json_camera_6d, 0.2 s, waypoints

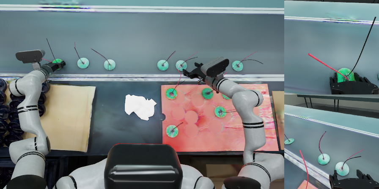R 234 -125 836, -36 -44 82, 87 -47 13, 64. L -434 -157 890, -10 -41 91, 99 -11 5, 55. Camera 863, 3 -21 -98
{"right": {"position": [0.234, -0.125, 0.836], "rotation": [-0.335, -0.762, -0.555, 0.871, -0.474, 0.126], "gripper": 0.064}, "left": {"position": [-0.434, -0.157, 0.890], "rotation": [-0.080, -0.907, -0.414, 0.992, -0.112, 0.054], "gripper": 0.055}}

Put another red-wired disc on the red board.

{"right": {"position": [0.234, -0.125, 0.836], "rotation": [-0.336, -0.762, -0.554, 0.871, -0.475, 0.124], "gripper": 0.064}, "left": {"position": [-0.434, -0.157, 0.889], "rotation": [-0.081, -0.907, -0.413, 0.992, -0.112, 0.052], "gripper": 0.032}}
